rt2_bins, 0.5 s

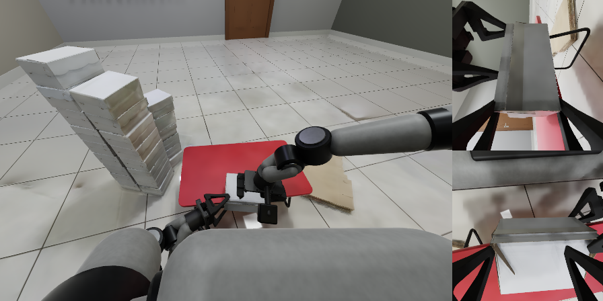R 306 -34 80, 2 12 -99, 7 99 12, 89. L 310 57 38, 52 -85 -4, -1 3 -100, 68. Base. Camera 63 60 534, 70 -1 -71, -1 -100 0

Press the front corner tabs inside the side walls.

0 128 129 128 128 127 128 0 128 128 128 128 128 128 73 128 128 128
